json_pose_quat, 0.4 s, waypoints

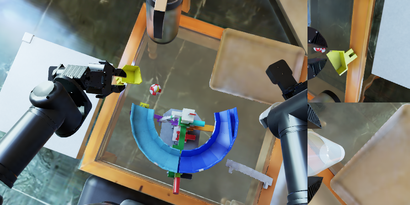R 431 -285 95, 0 0 -100, 73 -68 0, 82. L 385 190 94, 31 -34 -89, 94 21 25, 20. Camera 172 16 1086, 18 6 -98, 31 -95 0
{"right": {"position": [0.431, -0.285, 0.095], "rotation": [0.001, -0.918, -0.397, -0.002], "gripper": 0.082}, "left": {"position": [0.385, 0.190, 0.094], "rotation": [0.236, 0.630, 0.740, -0.028], "gripper": 0.020}}

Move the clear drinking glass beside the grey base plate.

{"right": {"position": [0.431, -0.286, 0.094], "rotation": [-0.002, -0.918, -0.396, 0.000], "gripper": 0.033}, "left": {"position": [0.386, 0.191, 0.094], "rotation": [0.235, 0.630, 0.740, -0.028], "gripper": 0.019}}
